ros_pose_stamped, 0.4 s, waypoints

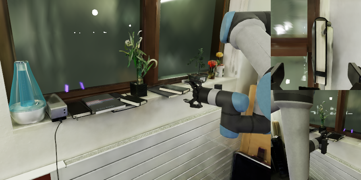R 622 -153 29, 100 1 -7, -7 -1 -100, 84. Camera -20 620 312, 79 -56 -27, -58 -82 0
pose: {position: {x: 0.6217, y: -0.1530, z: 0.0294}, orientation: {x: -0.524, y: 0.512, z: -0.482, w: 0.481}}
gripper: {position: 0.0845}

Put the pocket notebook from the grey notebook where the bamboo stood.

pose: {position: {x: 0.6228, y: -0.1440, z: 0.0226}, orientation: {x: -0.501, y: 0.502, z: -0.499, w: 0.498}}
gripper: {position: 0.0847}
